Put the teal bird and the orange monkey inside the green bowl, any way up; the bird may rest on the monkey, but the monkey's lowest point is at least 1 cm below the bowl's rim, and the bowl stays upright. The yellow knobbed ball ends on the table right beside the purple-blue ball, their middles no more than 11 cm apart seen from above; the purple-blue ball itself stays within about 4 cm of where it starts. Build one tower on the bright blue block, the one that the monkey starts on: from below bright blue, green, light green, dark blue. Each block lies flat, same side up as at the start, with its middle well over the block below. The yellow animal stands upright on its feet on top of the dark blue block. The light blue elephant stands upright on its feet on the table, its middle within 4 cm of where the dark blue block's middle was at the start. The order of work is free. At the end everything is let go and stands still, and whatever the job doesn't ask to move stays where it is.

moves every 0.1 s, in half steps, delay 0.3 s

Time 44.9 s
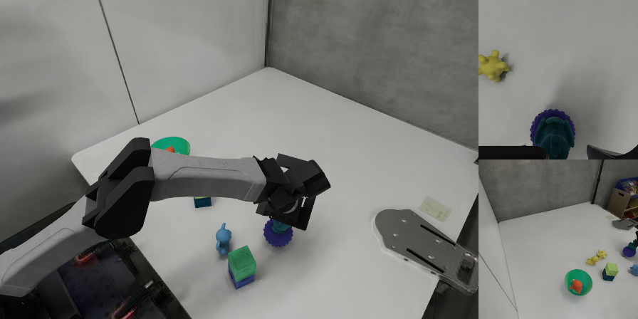C543 R529648350525579556592499460074

hold
hold
R500500500501500498460
R500500500501500498460
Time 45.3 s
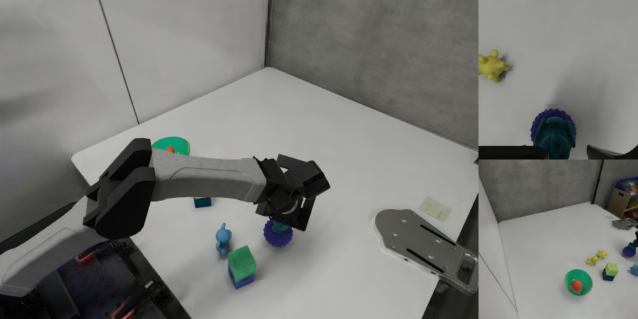C543 R529649350525580555591500460074

R496502499499500502460
R490504497499500504463
R492502498499500502477
R494502498499500502479
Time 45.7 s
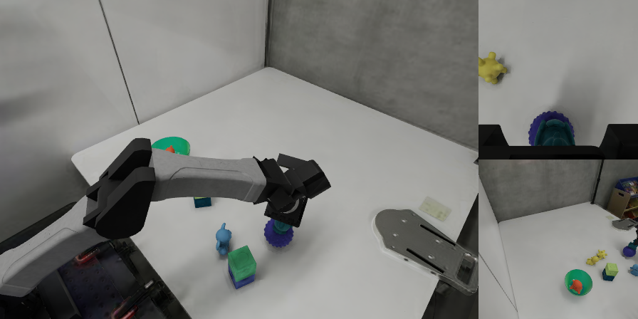C543 R531648350526579556591498460023

R494500498499500502479
R494500498499500502479
R505454504502500494490
R515406511504500487490
